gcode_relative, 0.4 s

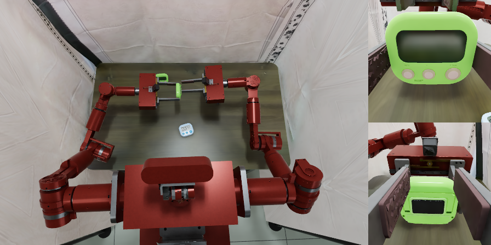R 463 -30 226, 1 100 -9, 100 -1 0, 37. L 459 7 183, 0 -100 -9, -100 0 0, 68. Camera -16 -18 1202, 30 0 -95, -4 -100 -1

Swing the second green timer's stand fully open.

T1 G91 G1 X-0.6 Y2.8 Z-2.8 A0.0 B0.0 C0.0 S37.6
T2 G91 G1 X0.0 Y0.0 Z0.0 A0.0 B0.0 C0.0 S54.3
